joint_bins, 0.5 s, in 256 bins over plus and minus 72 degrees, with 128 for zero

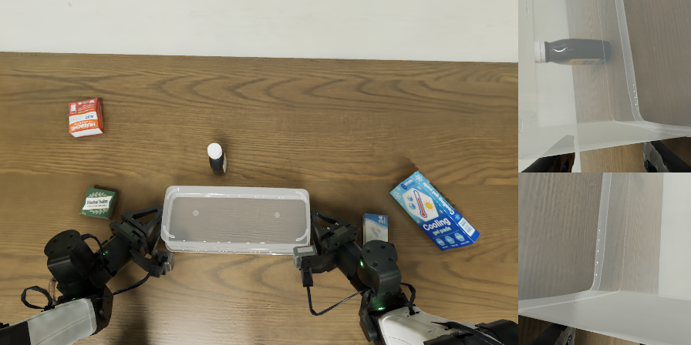R joints 17 94 10 59 -17 -87, 310 -112 52, 74 51 -43, 47 6 88, 39. L joints 16 90 11 48 48 108, 309 218 65, 76 -54 -36, -36 11 -93, 39. Camera 160 4 765, 34 1 -94, 3 -100 0

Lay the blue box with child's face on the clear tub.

112 95 135 79 117 131 145 134 110 135 103 125 114 255
